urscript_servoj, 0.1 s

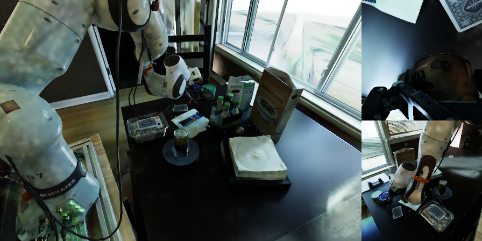R joints 26 51 -2 -109 -8 194 9, 661 319 59, 51 25 -82, -44 90 0, 82. Camera 152 -407 626, 38 66 -65, 86 -51 -1
servoj([0.4485, 0.8819, -0.0296, -1.9010, -0.1452, 3.3836, 0.1510])
rq_move(17)

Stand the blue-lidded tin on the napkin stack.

servoj([0.4491, 0.7683, -0.0351, -1.9764, -0.1478, 3.3472, 0.1521])
rq_move(131)
